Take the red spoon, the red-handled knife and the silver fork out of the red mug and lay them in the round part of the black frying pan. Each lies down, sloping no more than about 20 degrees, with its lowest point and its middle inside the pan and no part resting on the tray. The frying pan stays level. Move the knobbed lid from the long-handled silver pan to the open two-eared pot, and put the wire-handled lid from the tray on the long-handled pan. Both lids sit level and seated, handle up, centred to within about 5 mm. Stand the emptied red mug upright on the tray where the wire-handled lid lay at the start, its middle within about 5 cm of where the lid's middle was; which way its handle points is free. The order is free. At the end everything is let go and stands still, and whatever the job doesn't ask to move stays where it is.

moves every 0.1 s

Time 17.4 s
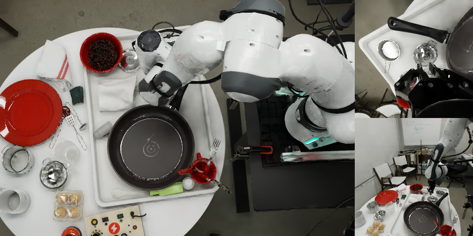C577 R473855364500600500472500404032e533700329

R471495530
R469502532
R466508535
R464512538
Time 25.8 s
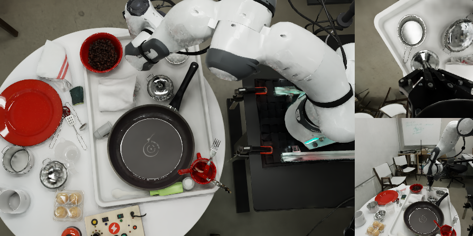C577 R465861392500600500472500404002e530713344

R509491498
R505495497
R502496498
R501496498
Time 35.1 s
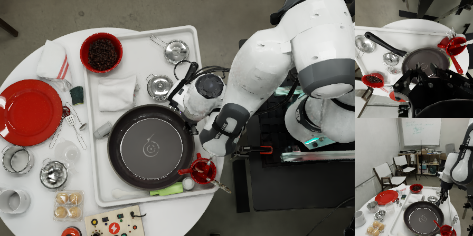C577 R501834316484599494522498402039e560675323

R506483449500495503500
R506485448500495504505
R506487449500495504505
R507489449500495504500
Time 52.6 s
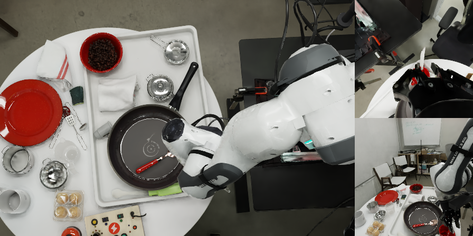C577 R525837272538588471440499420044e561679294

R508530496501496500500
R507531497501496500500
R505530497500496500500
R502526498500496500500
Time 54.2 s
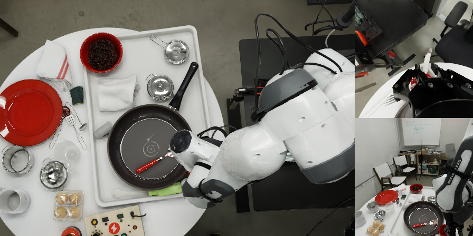C577 R530851269539588473442500418044e555687286

R497508500
R498507500500498500460
R499504500499499500460
R500501500499499500460
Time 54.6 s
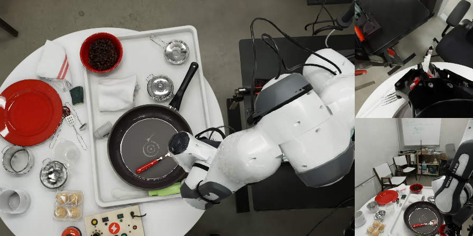C577 R529853269539588474444500417024e553689285

R500499499499500500470
R500497499499500500481
R500497499499501500484
R500497499499501500484
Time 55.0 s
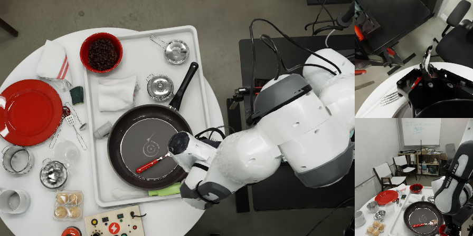C577 R529853269539588474445500417016e553689284

R500497499500501500484
R501497499
R501497499
R501497499
R501497499
R501497499
R501497500
R501498500
R501498500
R502498500
R502499501
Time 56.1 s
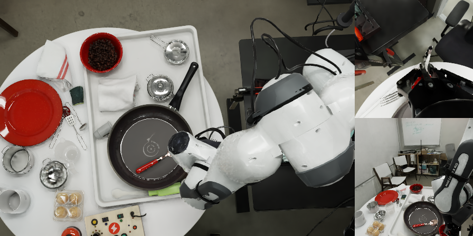C577 R529853269539588474444500417016e553689285

R502499501
R502500501
R502501501
R502501501
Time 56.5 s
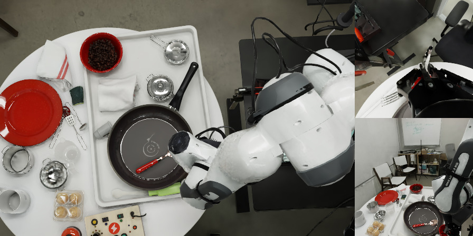C577 R529852269539588473444500417016e554688285

hold
hold
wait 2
R503490499
R506479496
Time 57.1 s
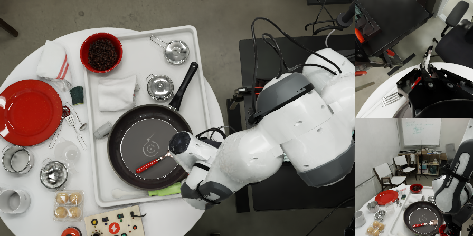C577 R529852269539588474443500418016e555688285

R509466494
R512456492
R512447493
R511441495
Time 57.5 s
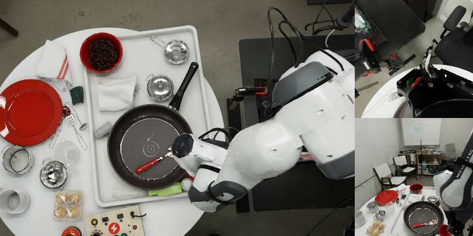C577 R532842266539589475444501417016e562681289

R500446504498495503490
R489453512498492505490
R477475520498487509490
R470494526499484511490
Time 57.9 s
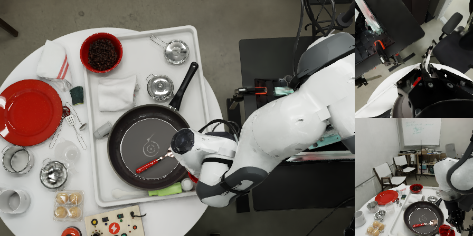C577 R528830269536590476451497413016e570673298

R473506523500485510490
R468516527501483511490
R462521529501482513490
R463521527502483512490
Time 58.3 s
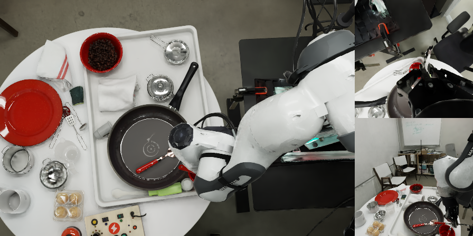C577 R522831275530593480464492407016e569674298

R458523528502482513490
R455525529502481513490
R458522525502483512490
R457524526501482512490
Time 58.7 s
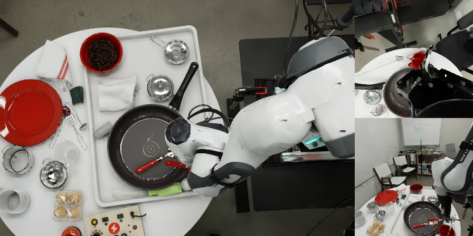C577 R514836282522596485479490403016e564676296

R455525526501481513490
R459523522501483512490
R458525523501483513490
R456526524501482513490
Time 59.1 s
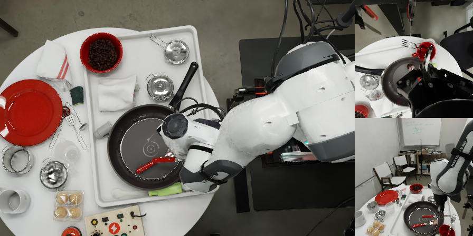C577 R504840289513598489496489401016e559680296

R460524520500484512490
R458525522500483512490e465523507
R456526524500481513490
R460523521501484512490
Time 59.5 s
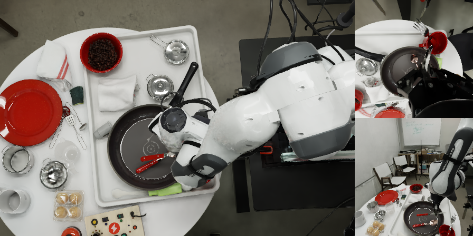C577 R495844295504599490513489401016e552684298

R460528522501483513490
R460532522501481514490
R467530517500484511490
R469538517500483511490
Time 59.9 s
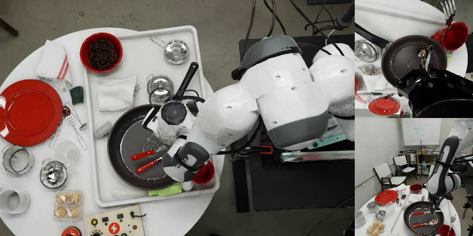C577 R487850301494599490529492405016e544689304

R469542516501483512490
R473540512501485511490
R476541511500486510490e459549563
R479539509500488509490e465551565
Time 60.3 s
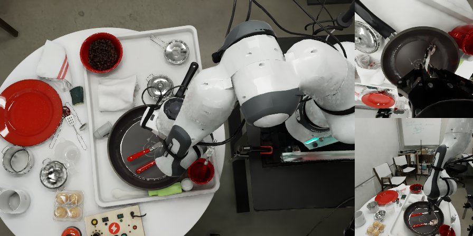C577 R482858305486598489543496410016e535698316

R480536507500489509490
R483530505500491508490
R485527501500494506490
R487523499500496504490
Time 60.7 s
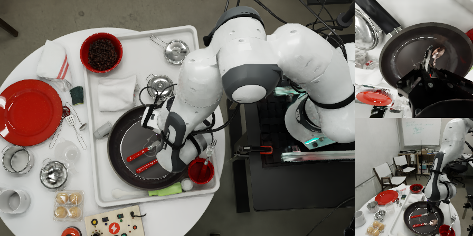C577 R480864307482598488550498413016e530706329

R488520497500497503490
R489518497500497503490e490525514
R490515498500498503490e492522513
R491515500
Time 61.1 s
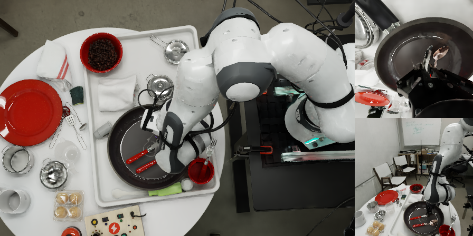C577 R478868306481597487552499415016e527710330

R492516502
R493515501
R493513501
R493511500
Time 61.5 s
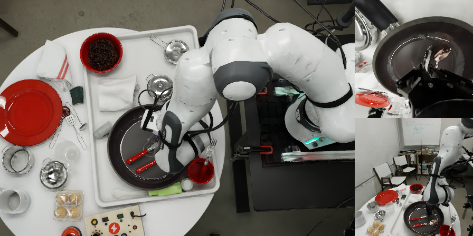C577 R478870307481597487552499414016e527712331

R493508500
R492507500
R493506501
R493506501
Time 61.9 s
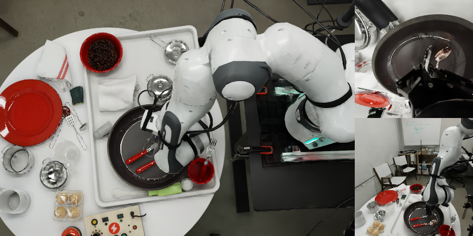C577 R478871306481597487552499414016e526714332

R495507501
R496506501
R498504500
hold
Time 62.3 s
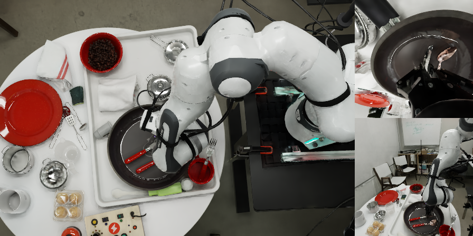C577 R477873307480597487552500415016e525716334

hold
R500498499
R501497500
R501498501
R501498501
R501498501
R501498501
R501498501
R501498501
